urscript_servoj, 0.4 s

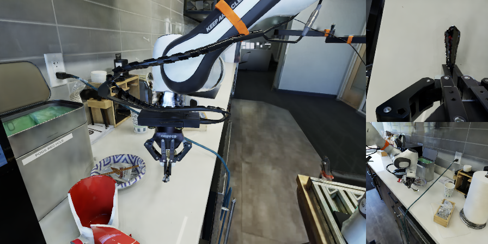R joints 2 13 1 -124 15 133 65, 538 67 48, -8 19 -98, 95 30 -2, 9. Camera 370 468 387, 28 -87 -40, -94 -33 5
servoj([0.0290, 0.2277, 0.0257, -2.1682, 0.2609, 2.3209, 1.1266])
rq_move(230)

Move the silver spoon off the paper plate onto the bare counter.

servoj([0.0262, 0.2485, 0.0235, -2.2038, 0.2617, 2.4020, 1.1138])
rq_move(255)
